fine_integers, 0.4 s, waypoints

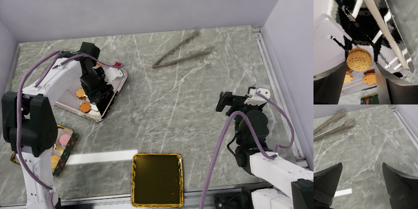R 344 -317 118, 97 -16 -18, -18 -98 -8, 83. L 441 207 17, 6 -12 -99, -90 -43 -1, 59. Camera 47 -30 790, 39 -1 -92, -7 -100 -2
34382,-31657,11790,23579,-2954,19701,8260,44110,20665,1700,25953,-16370,1834,5874

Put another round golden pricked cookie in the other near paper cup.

34383,-31656,11794,23567,-2953,19715,8260,44728,20354,1690,25856,-16465,1934,5851
